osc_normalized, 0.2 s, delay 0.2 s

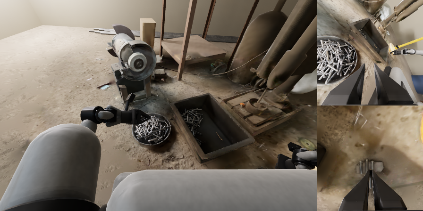R 280 -521 81, 22 -11 -97, -54 -84 -2, 7. L 466 117 247, 32 -83 -45, -48 -56 68, 23. Base. Camera 65 59 748, 69 0 -72, 0 -100 0

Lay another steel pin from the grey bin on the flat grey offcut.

[-0.025, -0.035, -0.075, -0.005, -0.007, 0.009, 1.00, 0.000, 0.000, 0.000, 0.000, 0.000, 0.000, 0.48, 0.000, 0.000, 0.000]
